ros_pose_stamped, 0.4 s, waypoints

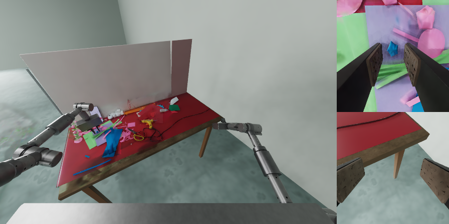R 730 -398 89, 73 1 -68, 1 -100 0, 78. L 728 611 28, 17 6 -98, 61 -79 6, 28. Base. Camera 80 -1 754, 78 1 -63, 0 -100 -1
right_pose: {position: {x: 0.7302, y: -0.3983, z: 0.0889}, orientation: {x: -0.916, y: -0.006, z: -0.401, w: 0.001}}
right_gripper: {position: 0.0780}
left_pose: {position: {x: 0.7284, y: 0.6113, z: 0.0281}, orientation: {x: -0.942, y: -0.322, z: -0.093, w: 0.002}}
left_gripper: {position: 0.0284}
base: {forward: 0.0000, left: 0.0000, turn_left: 0.000}

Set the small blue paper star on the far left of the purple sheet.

right_pose: {position: {x: 0.7305, y: -0.3991, z: 0.0898}, orientation: {x: -0.916, y: -0.006, z: -0.401, w: 0.000}}
left_pose: {position: {x: 0.7171, y: 0.6023, z: 0.0918}, orientation: {x: -0.942, y: -0.323, z: -0.094, w: 0.004}}
left_gripper: {position: 0.0404}
